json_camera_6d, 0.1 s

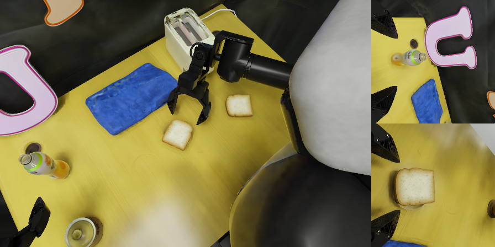R -5 -9 816, -25 81 54, -90 -40 17, 92. L -386 181 523, -25 -52 82, 96 -24 14, 92. Camera 810, 0 -36 -93
{"right": {"position": [-0.005, -0.009, 0.816], "rotation": [-0.351, 0.441, -0.826, -0.902, -0.396, 0.172], "gripper": 0.092}, "left": {"position": [-0.386, 0.181, 0.523], "rotation": [-0.128, -0.821, -0.557, 0.960, -0.244, 0.139], "gripper": 0.092}}

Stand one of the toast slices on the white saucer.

{"right": {"position": [-0.009, 0.004, 0.833], "rotation": [-0.346, 0.445, -0.826, -0.904, -0.393, 0.167], "gripper": 0.092}, "left": {"position": [-0.386, 0.181, 0.523], "rotation": [-0.128, -0.821, -0.557, 0.960, -0.244, 0.139], "gripper": 0.092}}
